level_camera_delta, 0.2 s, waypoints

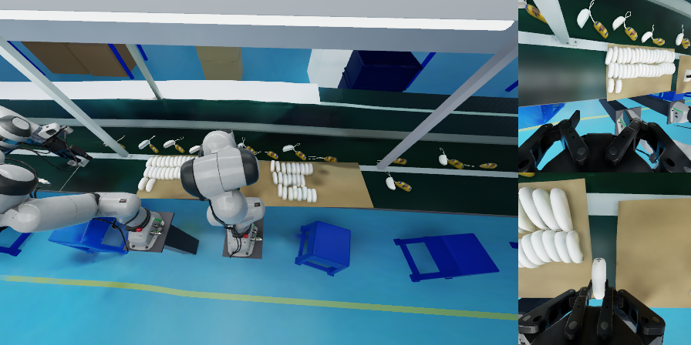R -182 984 568, -3 99 -16, 100 2 -4, 27. L -955 780 542, 31 95 -2, 95 -31 -5, 90. Camera 1084, 0 86 51, 100 0 0

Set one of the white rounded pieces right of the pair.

R411507493497505499473 L500500500501501500500
